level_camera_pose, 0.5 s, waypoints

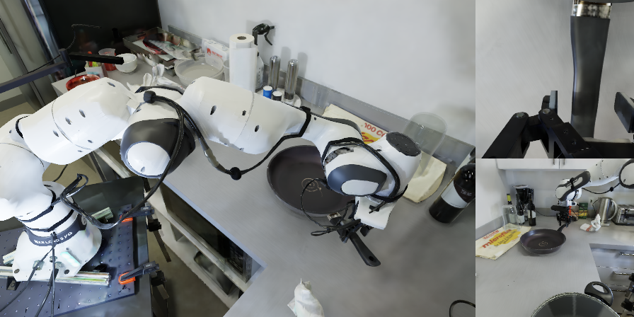R 322 707 417, 0 100 0, 95 0 31, 62. Camera 779, 0 70 72, 100 0 0
R580677354500600500595500531062

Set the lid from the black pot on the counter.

R579668355499600500595501531062
